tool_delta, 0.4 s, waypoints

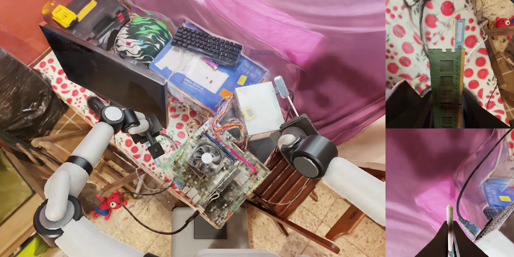R 281 685 236, 46 62 64, -66 72 -22, 4. L -156 929 267, 6 100 -4, -88 3 -48, 26. Camera 1198, -1 95 30, 100 1 0

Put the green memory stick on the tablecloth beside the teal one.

R493532475498502498496 L514508618497501504490
